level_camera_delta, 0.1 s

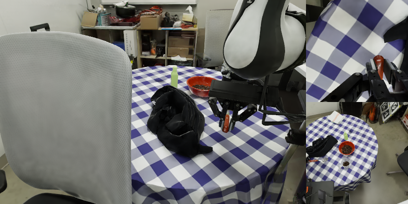R 216 349 428, 1 100 1, -92 0 40, 18. Camera 439, -1 52 85, 100 1 0

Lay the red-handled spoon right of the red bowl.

R520442547499477501482
